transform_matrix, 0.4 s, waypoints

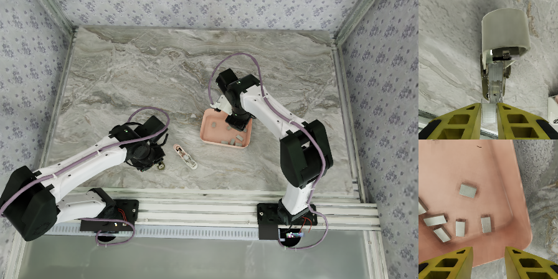R 309 -147 74, 4 -14 -99, 87 -48 10, 26. L 161 153 54, 0 -9 -100, 55 -83 7, 11. Camera -31 -37 909, 31 0 -95, 3 -100 0
right matrix: 0.491 0.870 0.041 0.309 0.866 -0.481 -0.138 -0.147 -0.101 0.104 -0.990 0.074; gripper: 0.026
left matrix: 0.835 0.550 0.002 0.161 0.548 -0.832 -0.088 0.153 -0.047 0.074 -0.996 0.054; gripper: 0.011

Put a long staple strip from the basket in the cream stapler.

right matrix: 0.470 0.882 0.002 0.302 0.870 -0.463 -0.168 -0.153 -0.148 0.081 -0.986 0.070; gripper: 0.025
left matrix: 0.832 0.554 0.037 0.170 0.555 -0.825 -0.108 0.148 -0.029 0.110 -0.993 0.059; gripper: 0.000
